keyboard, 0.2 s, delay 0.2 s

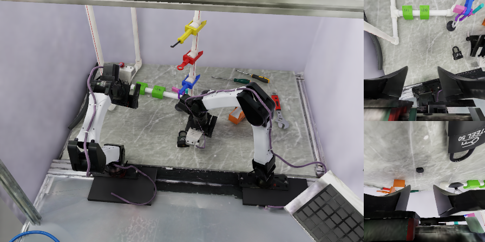R 95 1095 996, 11 94 32, -94 -1 33, 67. L -236 937 967, 23 71 67, 95 -1 -32, 87. Camera 1165, -1 74 68, 100 1 0

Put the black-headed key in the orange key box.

R> x1
